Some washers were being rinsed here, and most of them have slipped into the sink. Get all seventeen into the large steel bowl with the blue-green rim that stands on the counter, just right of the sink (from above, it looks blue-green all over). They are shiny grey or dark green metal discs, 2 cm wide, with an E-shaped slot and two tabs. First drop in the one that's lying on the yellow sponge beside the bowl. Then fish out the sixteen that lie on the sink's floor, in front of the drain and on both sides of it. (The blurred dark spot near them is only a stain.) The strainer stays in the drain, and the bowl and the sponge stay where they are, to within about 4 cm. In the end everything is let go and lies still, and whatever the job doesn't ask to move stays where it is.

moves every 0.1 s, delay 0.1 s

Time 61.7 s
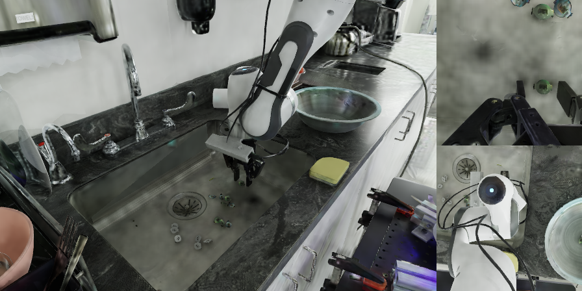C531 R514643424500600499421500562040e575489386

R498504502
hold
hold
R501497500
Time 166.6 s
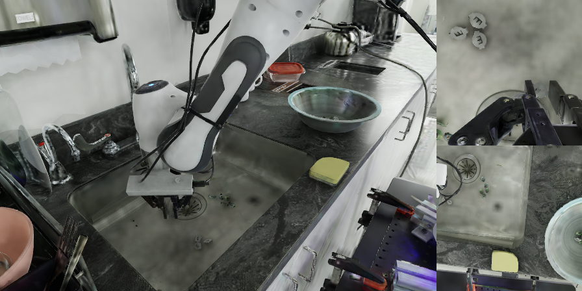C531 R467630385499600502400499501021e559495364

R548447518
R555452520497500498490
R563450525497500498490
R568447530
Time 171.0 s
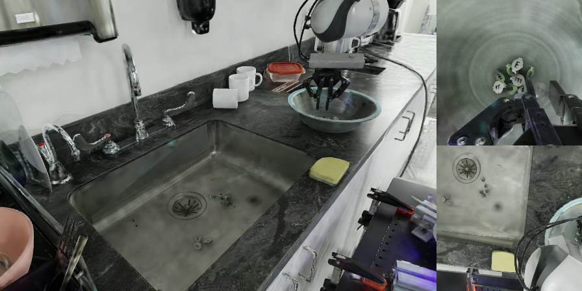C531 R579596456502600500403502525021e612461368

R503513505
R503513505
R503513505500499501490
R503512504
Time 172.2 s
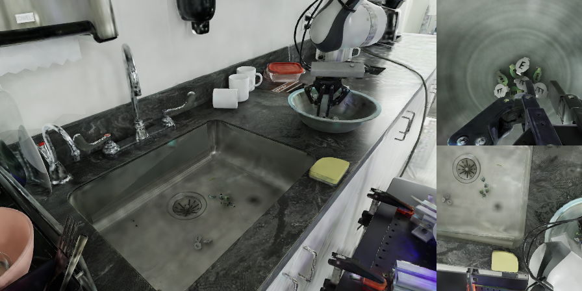C531 R581602458501600500403501524021e610463371

R498500500
hold
hold
hold
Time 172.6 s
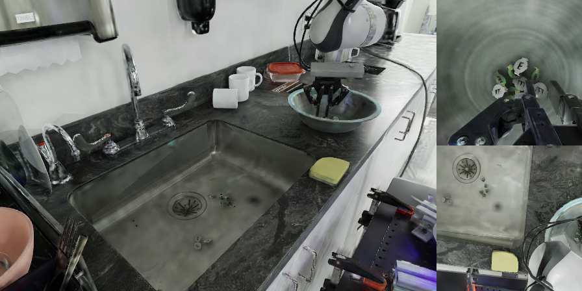C531 R580602458501600500403501524021e610463372

hold
R500495500500500500519
R500490500500500500519
R493467493500501500519
R486446485499501500511
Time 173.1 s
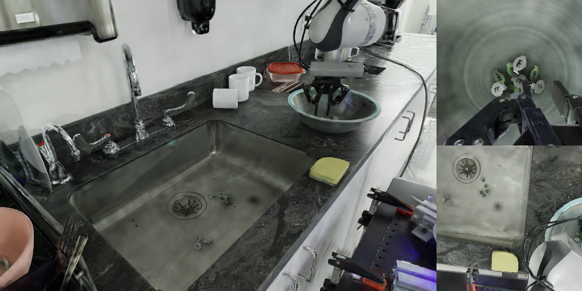C531 R580601458500600500403500524033e610463371

R474435469
R464431456500503499500
R463446451500503499500
R467462450500503498500
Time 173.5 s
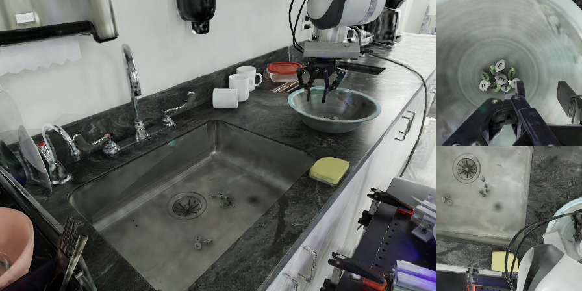C531 R571586454498600500403498524039e615460363

R474479452500504497500
R478490455500504497500
R478495457500504496500
R477497457500504497500
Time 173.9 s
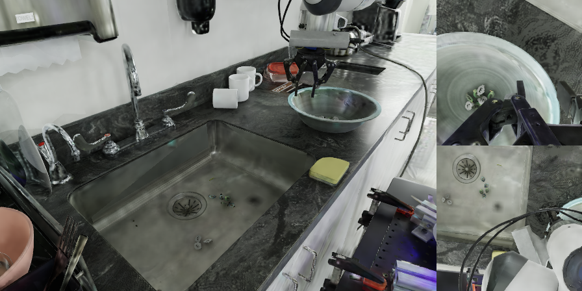C531 R559579442497600500403497526039e618458355

R476499458500504497500
R476500458501504497500
R475502459501504497500
R475504459501504498500
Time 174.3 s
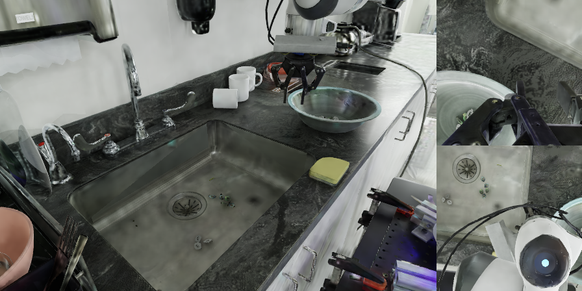C531 R549580432498600499404499528039e618458353

R475506461501504498500
R474508462501504499500
R473511464501504499500
R471513464501505499500
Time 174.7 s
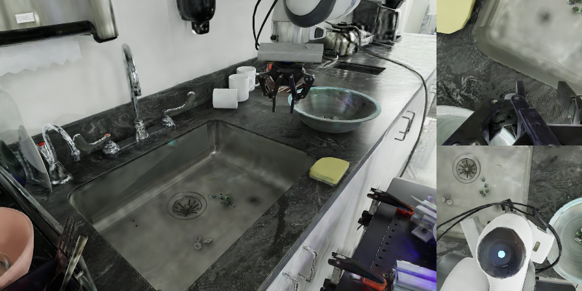C531 R538582419500600499404500529039e615458352

R470516465501505499500
R470518465501505500500
R469519466500505500500
R470520467500505500500
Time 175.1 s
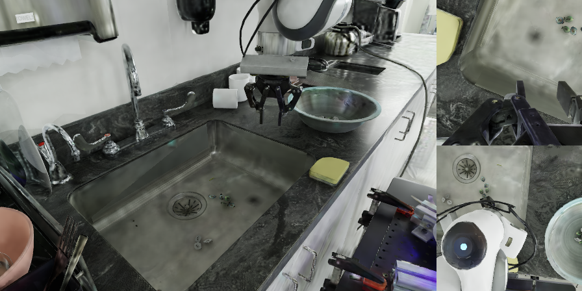C531 R530586411500600500405500531039e612458352

R469520467500505499500
R468520468500505499500
R467521469500505499500
R466522470501504499500
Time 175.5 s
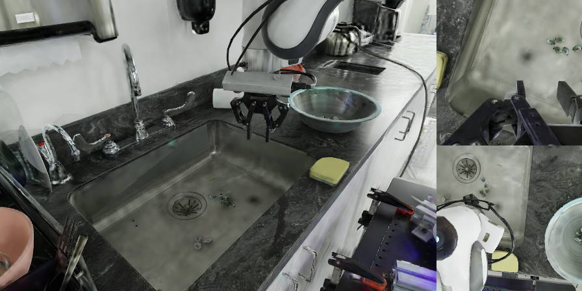C531 R520592400500600499406500533039e606460354

R467523471501504499500
R467523471501504499500
R468524472501504499500
R468525473502504499500
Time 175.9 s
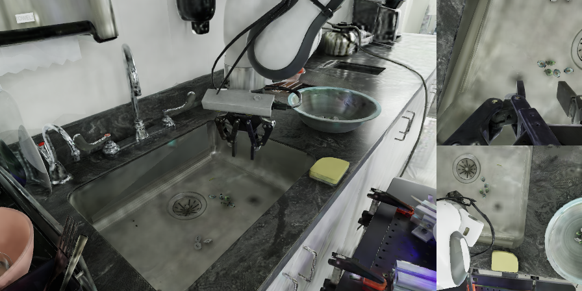C531 R510598390499600498406500535039e598462356

R469526474502504499500
R469527475503504499500
R469528475503503498500
R469529476503503498500
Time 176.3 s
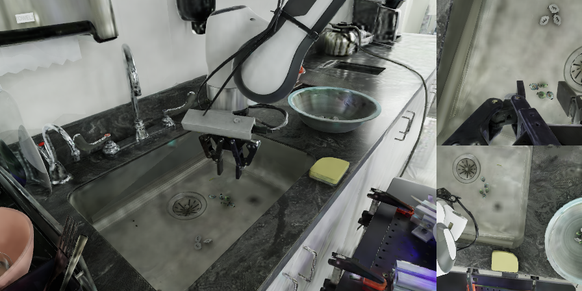C531 R503605382499600498407500538039e591466358

R469530476502503499500
R470531476502503499500
R471533477503503499500
R471534478503503499500
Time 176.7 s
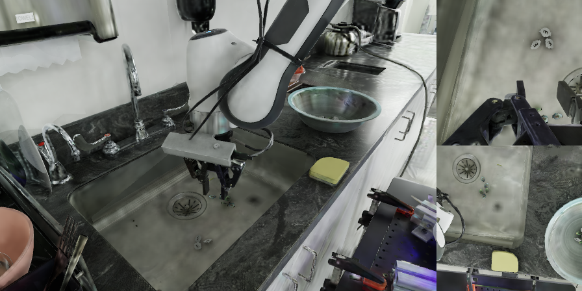C531 R494613374499600497408501539039e581471359

R472536479503503499500
R473538481503504499500
R477542486504504499500
R481543491504503499500
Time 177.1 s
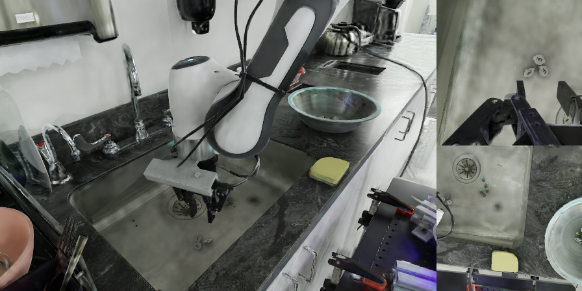C531 R487623366500600496409501541039e572478359

R487534496504502499500
R492530501504501499500
R495525504504501500500
R497522506504501500500
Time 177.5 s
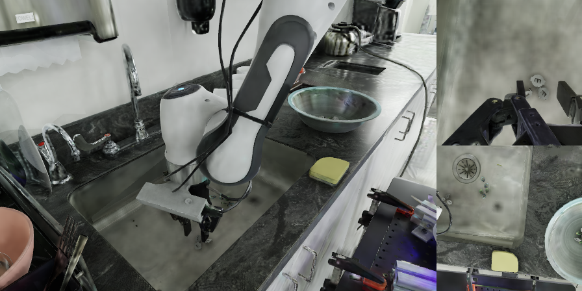C531 R484633363500600496410502543039e564486360

R498520505504501500500
R499517504504501500500
R499514503504500500500
R499512502505500499500
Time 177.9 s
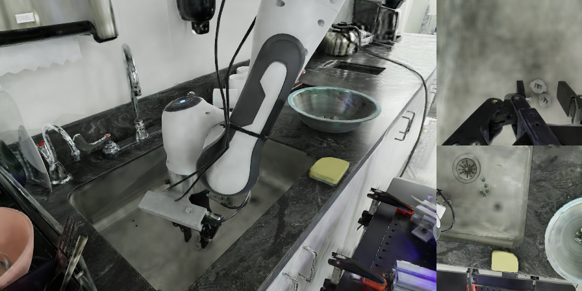C531 R483639364500600496410502543039e561489360

R499508503505500499500
R499507503504500499500
R499508503504501500500
R500508503504501500500
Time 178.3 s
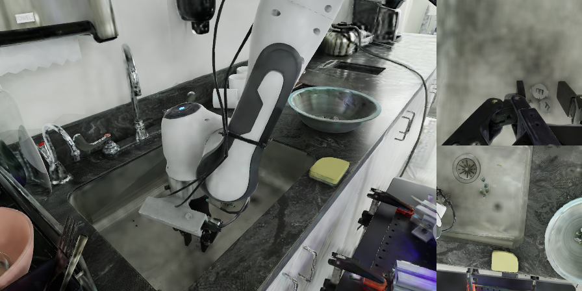C531 R483642364500600496410502543039e560491360

R500506503504501500500
R501504503504500500500
R500502503504500500500
R500500503504500499500
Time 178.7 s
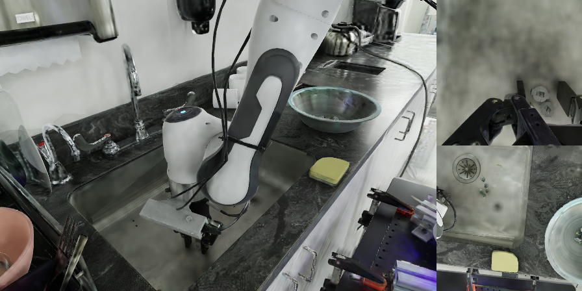C531 R483644364500600496410502544039e559493360

R500500503504500499500
R501500503504500499500
R501500502503500499500
hold
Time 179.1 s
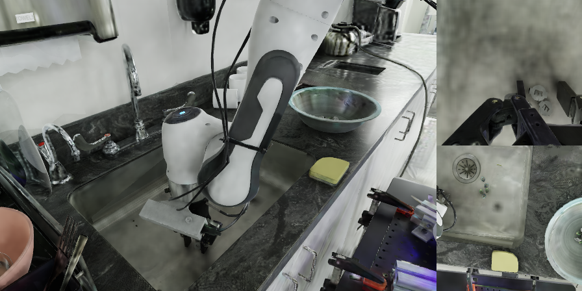C531 R483644364500600498410501543039e559493360

hold
hold
hold
hold
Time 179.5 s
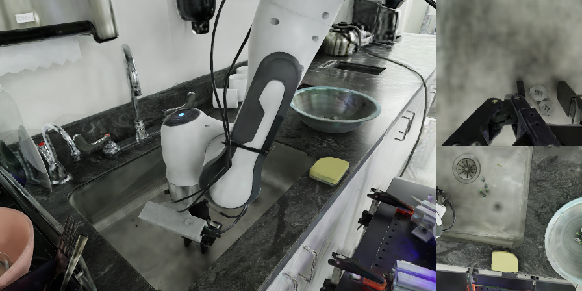C531 R483644364500600500410500544039e559493359

hold
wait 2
R501499499500500500460
R501499499500500500460
R501499499500500500464
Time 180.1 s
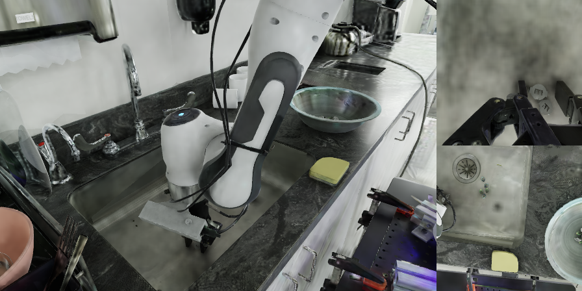C531 R483644365500600500410500544031e559493359

R501499499500500500474
R501499499500500500479
R501499499500500500479
R501499499500500500479
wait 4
R501484499
R501469500
R510448507500497500490
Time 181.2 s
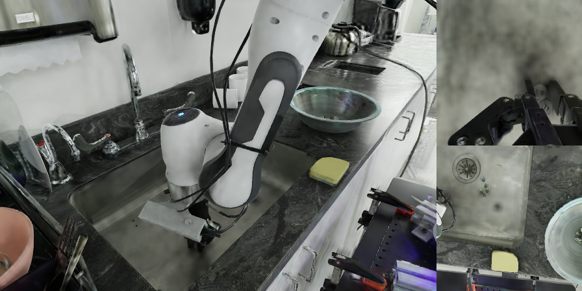C531 R483643364500600500410500544021e560491359

R520432513500494500490
R535427522499492500490
R547428530499490500490
R557434536498489500490
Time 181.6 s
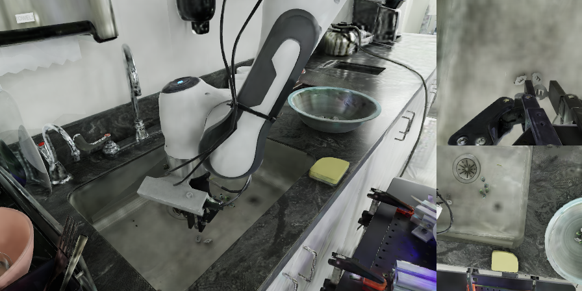C531 R485627369501600501408500540021e568482358

R562440538498488500490
R564446537497488500490
R563449536497488501490
R556456530497488501490
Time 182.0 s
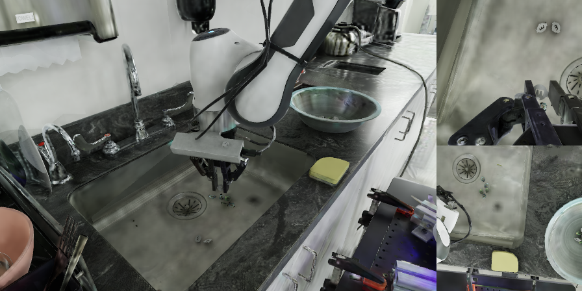C531 R501610382502600502405501531021e585469359

R549462525498488502490
R543468521498488502490
R539472520498488502490
R538474522497489502490
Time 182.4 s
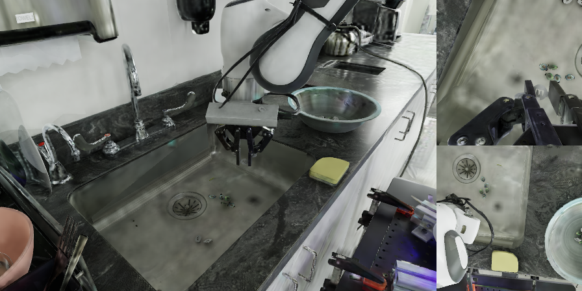C531 R516599392502600502402502519021e600462355

R538475524497489502490
R538475525498489502490
R537476526498488502490
R537477525498488503490
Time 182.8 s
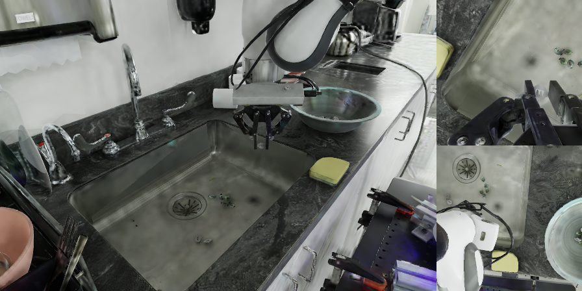C531 R527593401503600502401503510021e609459353

R537477525498488503490
R537478525498488503490
R537479525498488503490
R537480526498488503490
